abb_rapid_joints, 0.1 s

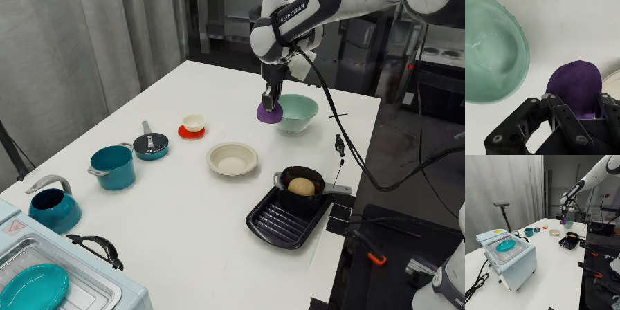R joints -39 25 4 -103 -3 129 -36, 525 -385 137, -1 -2 -100, -5 100 -2, 36. Camera 257 481 682, 33 -71 -62, -91 -42 0
MoveAbsJ [-39.4,25.5,3.9,-102.9,-3.5,128.9,-36.4], vmax, fine, tool0;
g_MoveTo 35.6;

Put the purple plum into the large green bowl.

MoveAbsJ [-42.3,28.1,4.1,-96.8,-1.6,125.0,-41.6], vmax, fine, tool0;
g_MoveTo 0.0;
